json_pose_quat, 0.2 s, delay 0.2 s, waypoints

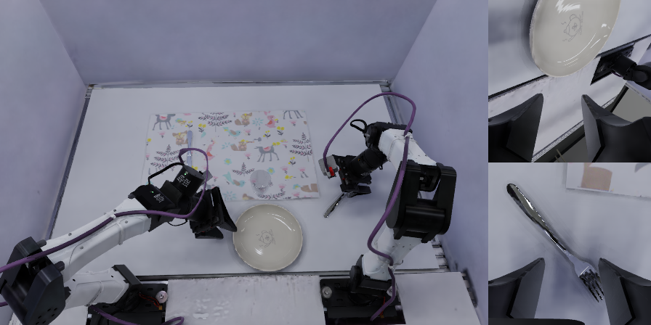R 295 -312 52, -4 42 -91, 99 13 2, 59. L 140 45 120, 10 -63 -77, 15 -76 63, 46. Camera -164 11 949, 52 -2 -85, -3 -100 1
{"right": {"position": [0.295, -0.312, 0.052], "rotation": [0.156, -0.642, -0.736, -0.150], "gripper": 0.059}, "left": {"position": [0.140, 0.045, 0.120], "rotation": [0.336, 0.937, 0.089, 0.024], "gripper": 0.046}}

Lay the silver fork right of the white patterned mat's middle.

{"right": {"position": [0.285, -0.306, 0.051], "rotation": [0.174, -0.640, -0.735, -0.143], "gripper": 0.060}, "left": {"rotation": [0.334, 0.938, 0.089, 0.022]}}
